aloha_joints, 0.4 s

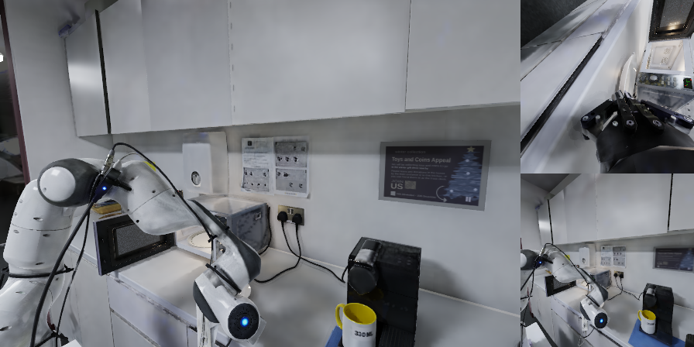R joints -33 17 -19 -129 67 103 -56, 445 -231 24, 54 68 -51, 32 39 86, 7. Camera -96 -779 574, 80 59 -13, 59 -80 -2
[-0.571, 0.296, -0.330, -2.253, 1.165, 1.800, -0.981, 0.08]

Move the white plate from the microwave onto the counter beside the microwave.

[-0.563, 0.296, -0.340, -2.257, 1.173, 1.795, -0.988, 0.00]
